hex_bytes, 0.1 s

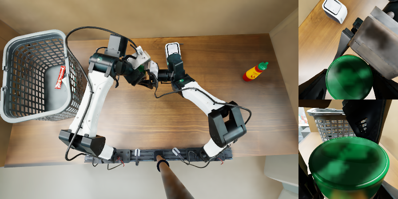R -59 679 328, -97 21 9, 8 -6 100, 68. L -60 630 324, 42 85 32, 58 2 -81, 67. Camera 905, -1 96 29, 100 2 0

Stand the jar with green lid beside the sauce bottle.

7E97F47F77EF7E9810BC47F080A8117F57F37EFAEE
